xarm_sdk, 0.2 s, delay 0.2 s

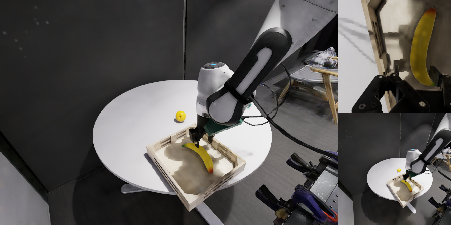R 548 133 65, 1 -1 -100, 20 98 0, 59. Camera 209 537 588, 68 -46 -57, -58 -81 -4
arm.set_servo_cartesian([548.3, 133.0, 65.0, -179.8, 0.7, 168.2])
arm.set_gripper_position(599)

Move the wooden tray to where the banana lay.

arm.set_servo_cartesian([529.9, 79.8, 101.9, -180.0, -0.1, 174.9])
